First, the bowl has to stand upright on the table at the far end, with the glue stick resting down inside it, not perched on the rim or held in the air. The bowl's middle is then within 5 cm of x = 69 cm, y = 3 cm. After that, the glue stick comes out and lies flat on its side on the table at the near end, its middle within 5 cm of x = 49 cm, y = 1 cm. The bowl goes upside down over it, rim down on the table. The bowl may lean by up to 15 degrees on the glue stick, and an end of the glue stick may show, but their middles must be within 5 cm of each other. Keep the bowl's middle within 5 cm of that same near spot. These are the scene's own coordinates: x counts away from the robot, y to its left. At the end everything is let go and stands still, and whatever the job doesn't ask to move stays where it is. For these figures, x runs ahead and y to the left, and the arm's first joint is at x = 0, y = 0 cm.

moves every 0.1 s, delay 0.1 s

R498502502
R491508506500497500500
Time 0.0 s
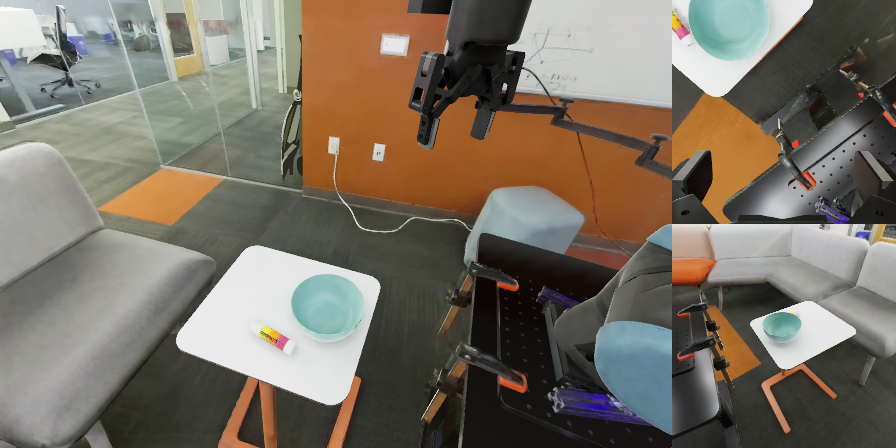C537 R538538344503600497590499544085

R481518512501494499500
R471530516502491499500
R463542518502489498500
R457552518502487498500
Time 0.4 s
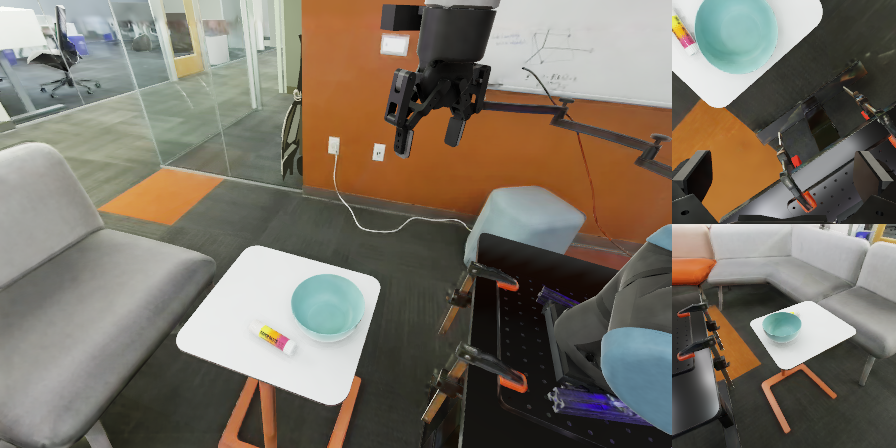C537 R532543348503600499587498549085

R452563515502485497500
R450572510503484497500
R451580503503483497500
R455585496503483497500
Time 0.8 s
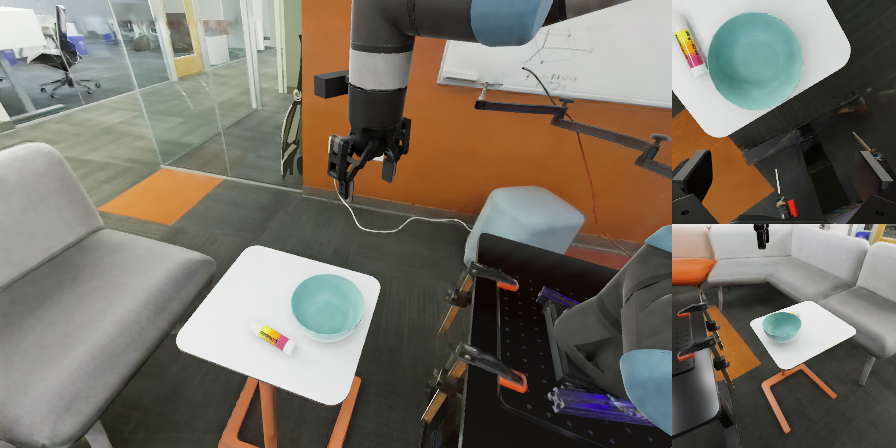C537 R512567355505600504575493565085

R460589488503482497500
R467590482503483497500
R474589477503483497500
R482584474503484497500
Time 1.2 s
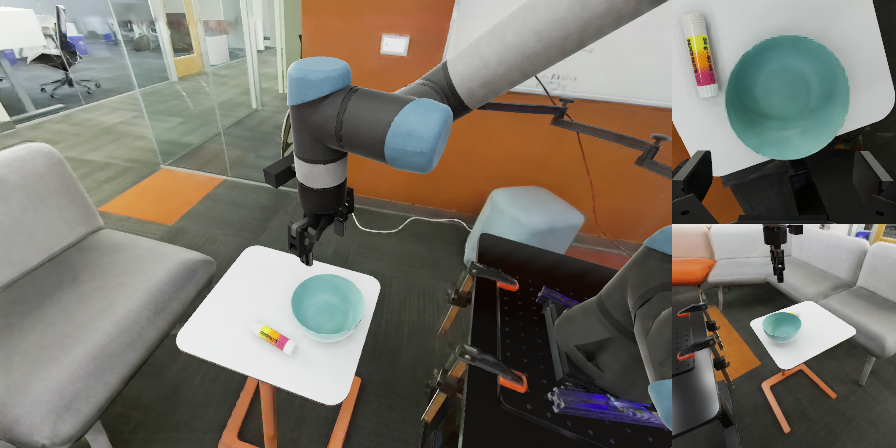C537 R496598351506599510559488580085

R489576472502485497500
R496566473502488497500
R500555476502490498500
R503542481502492498500
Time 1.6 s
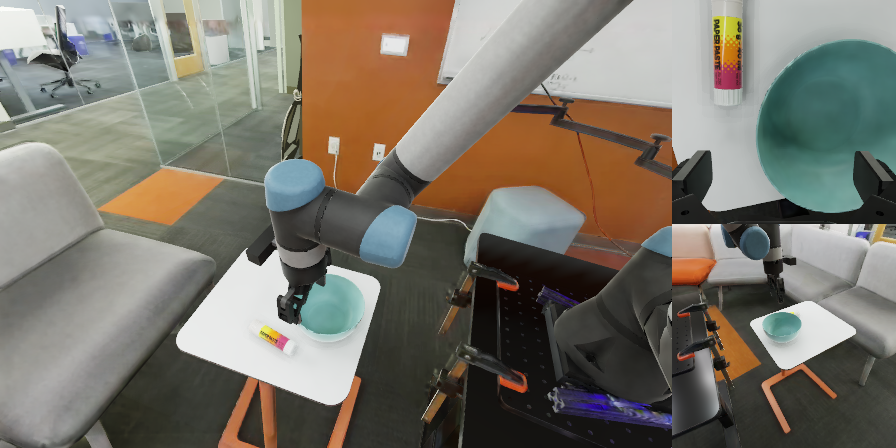C537 R491624342506599515544484588085

R504526488501495498500
R504512494
R504504497
R503502498
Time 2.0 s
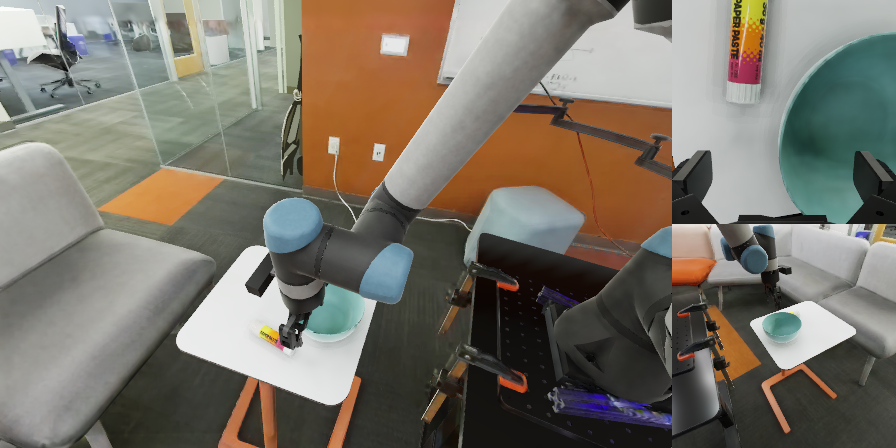C537 R491633338507598516539482590085

R503502498
R503502498
R503502498
R502502499
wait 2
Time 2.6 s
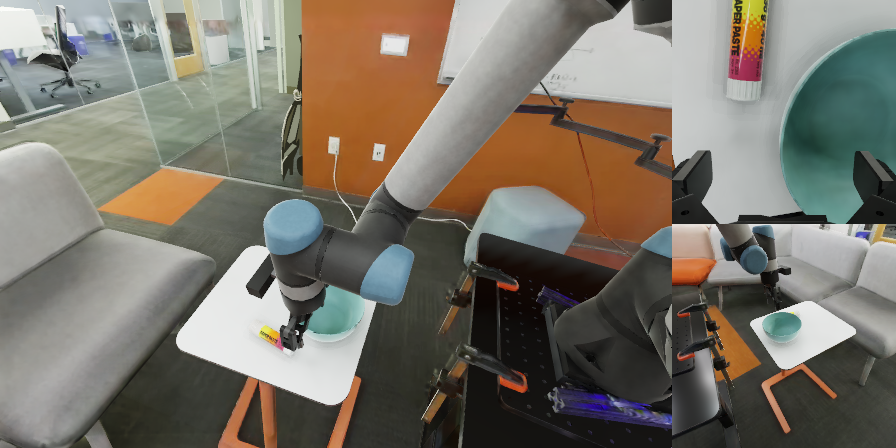C537 R492633338507598516539482590085

hold
hold
R500505500500500500482
R500510500500500500482
R500514500500500500468
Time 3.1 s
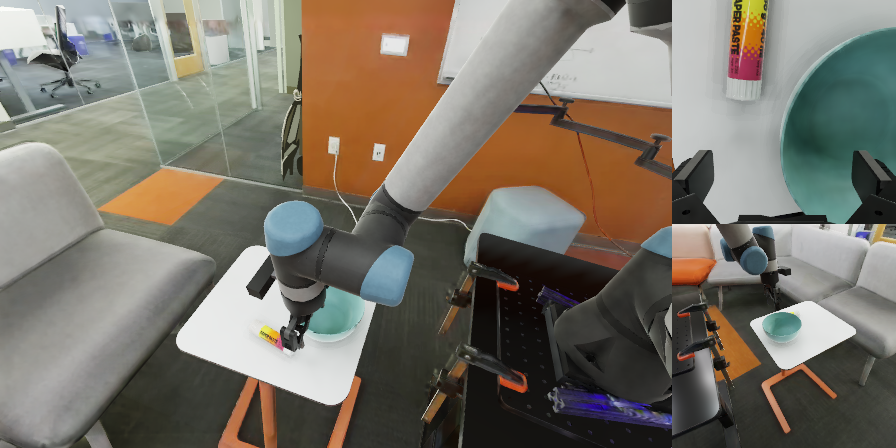C537 R492633338507598516539482590083

R500513501500500500483
R500513502500500500473
R500513502500500501487
R500513503500500501476
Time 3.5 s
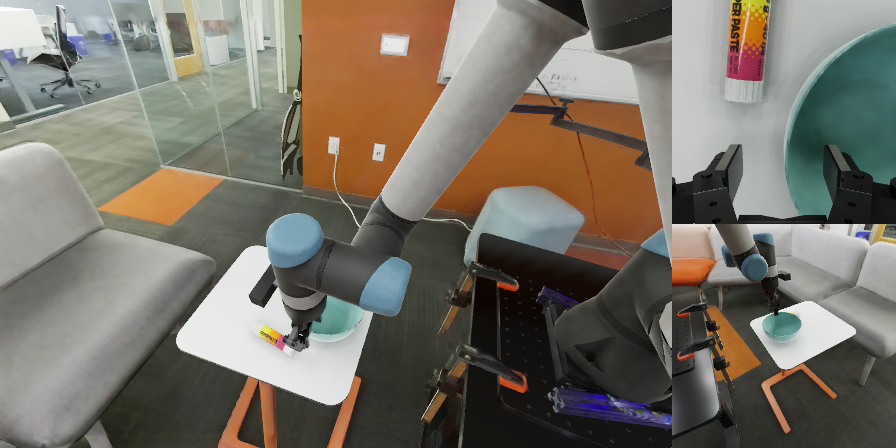C537 R493639338507598516539482590044

R500513504500500500488
R500511504500500500489
R499509503
R499502502500500501474
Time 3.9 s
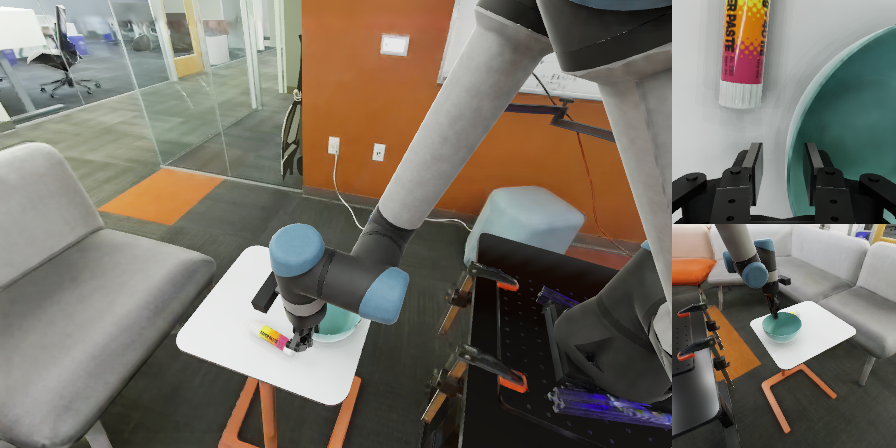C537 R493644338507598516539482591026

R499498501499500500474
R499496501499500500476
R499497501500500500492
R497489501
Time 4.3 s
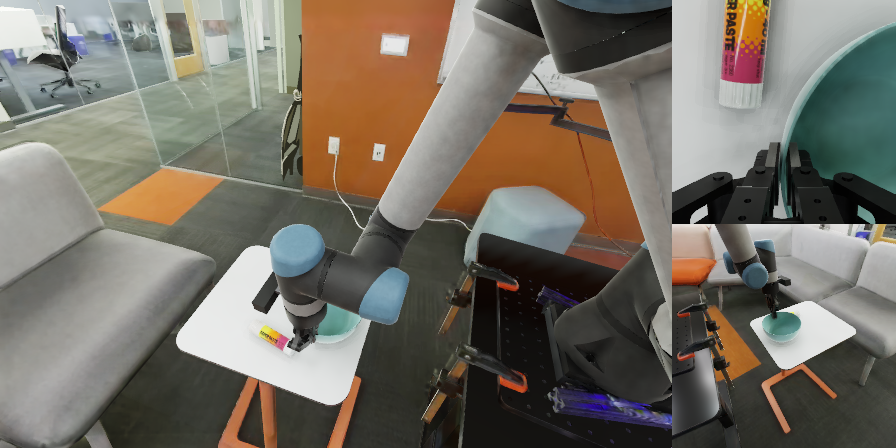C537 R493644338507598516538483591004

R495481500
R483471504
R471467508
R467470510
